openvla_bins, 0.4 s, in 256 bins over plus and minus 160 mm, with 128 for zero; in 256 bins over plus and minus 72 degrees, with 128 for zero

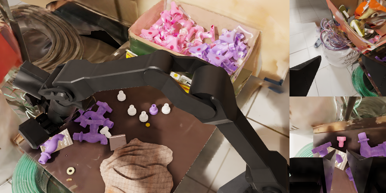R -231 73 718, -39 41 83, 63 -53 56, 22. L -434 62 409, -39 -13 91, 86 -41 31, 86. Camera 655, 0 -63 -78

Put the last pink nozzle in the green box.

128 128 129 128 128 127 69 128 128 128 128 128 128 255
